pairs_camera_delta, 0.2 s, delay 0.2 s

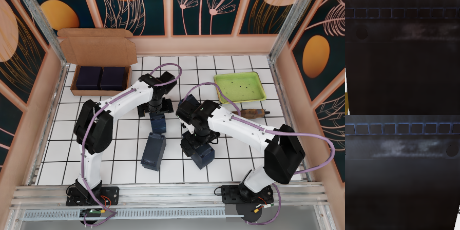R 108 120 896, 3 51 86, 82 -50 27, 92. L -75 -11 988, -6 34 94, 98 -15 12, 91. Camera 939, 0 -49 -87

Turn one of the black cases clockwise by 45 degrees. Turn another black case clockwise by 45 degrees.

R: position x=-6 y=-2 z=+4 rotation rx=+0.6 ry=-0.9 rz=+0.5 | L: position x=+1 y=-4 z=-5 rotation rx=+1.2 ry=+0.7 rz=-0.4 grip=+1
